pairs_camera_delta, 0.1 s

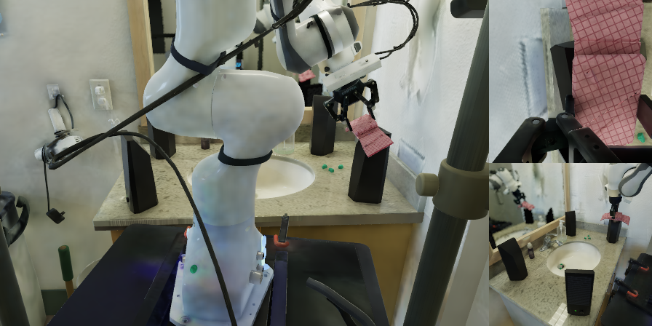R 314 -109 993, 46 81 36, -89 43 18, 60. Camera 526, 0 -91 -40

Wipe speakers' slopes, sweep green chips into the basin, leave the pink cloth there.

position x=+7 y=+21 z=+6 rotation rx=+0.1 ry=-2.0 rz=-1.6 grip=-40
